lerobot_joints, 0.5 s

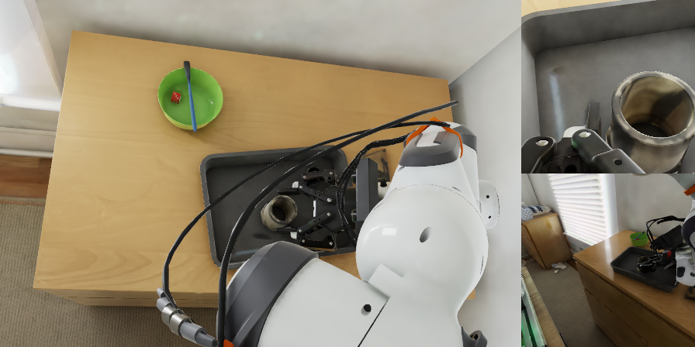R joints -23 58 -23 -85 57 84 20, 500 -213 42, 1 85 -52, 100 -1 0, 67. Camera 287 4 850, 32 -20 -93, 4 -97 23
{"j1.pos": -23.3, "j2.pos": 57.6, "j3.pos": -23.1, "j4.pos": -85.0, "j5.pos": 56.9, "j6.pos": 83.7, "j7.pos": 19.6, "grip.pos": 76}

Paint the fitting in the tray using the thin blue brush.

{"j1.pos": -22.8, "j2.pos": 54.2, "j3.pos": -23.6, "j4.pos": -86.9, "j5.pos": 56.0, "j6.pos": 82.7, "j7.pos": 20.5, "grip.pos": 80}
